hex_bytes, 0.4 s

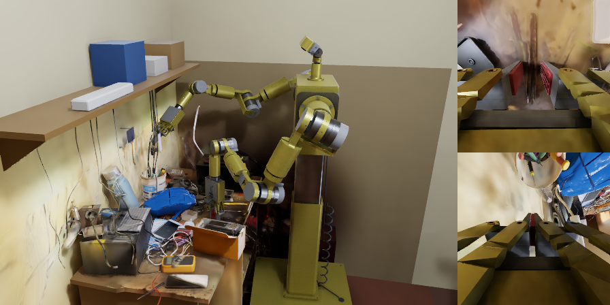R -369 629 1897, -54 65 -54, 72 3 -69, 0. L -62 912 1612, 0 100 0, -64 0 77, 29. Camera 928, 0 34 94, 100 0 0

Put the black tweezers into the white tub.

800800800800800800FFF8008008078087FF7F6C88
